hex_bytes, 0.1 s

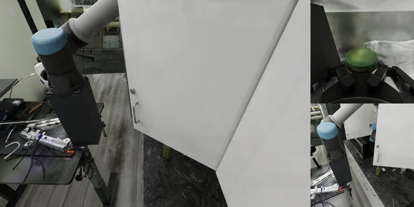R 292 388 765, 94 32 13, 14 0 -99, 76. Camera 1037, 0 64 77, 100 0 0

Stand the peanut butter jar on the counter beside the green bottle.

7FD7FE7F280080080094A
